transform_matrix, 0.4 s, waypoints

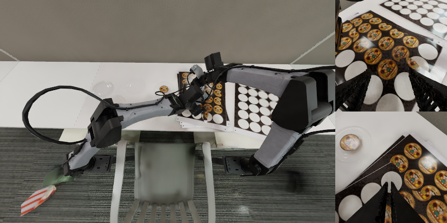R 479 -160 62, 40 42 -82, 72 -70 0, 9. L 327 -182 58, 37 -66 -66, -87 -49 0, 79. Camera 53 2 562, 40 0 -91, 1 -100 0
right matrix: 0.571 0.717 0.401 0.479 0.584 -0.697 0.415 -0.160 0.577 -0.003 -0.817 0.062; gripper: 0.009
left matrix: 0.322 -0.872 0.370 0.327 -0.573 -0.490 -0.657 -0.182 0.754 -0.001 -0.657 0.058; gripper: 0.079

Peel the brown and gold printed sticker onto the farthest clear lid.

right matrix: 0.575 0.715 0.398 0.478 0.584 -0.699 0.412 -0.160 0.573 -0.004 -0.820 0.059
left matrix: 0.323 -0.872 0.368 0.331 -0.570 -0.489 -0.660 -0.184 0.756 0.003 -0.655 0.046; gripper: 0.080
